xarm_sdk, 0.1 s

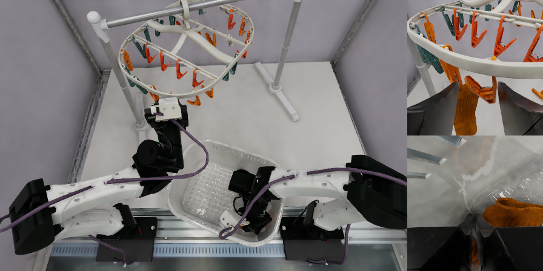R -8 -121 29, -57 20 -80, 74 55 -39, 0. L 286 137 338, 97 13 19, 14 -99 -5, 49. Camera -113 10 856, 49 4 -87, 0 -100 -4
right.set_servo_cartesian([-7.8, -121.2, 28.6, -153.7, -27.4, 113.7])
right.set_gripper_position(0)
left.set_servo_cartesian([286.4, 137.0, 338.5, -14.3, -78.8, -157.7])
left.set_gripper_position(471)

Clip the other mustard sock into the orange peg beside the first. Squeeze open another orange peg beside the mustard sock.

right.set_servo_cartesian([-5.4, -110.7, 23.4, -153.5, -30.3, 114.0])
left.set_servo_cartesian([288.5, 134.7, 349.9, -3.8, -78.3, -168.5])
left.set_gripper_position(168)
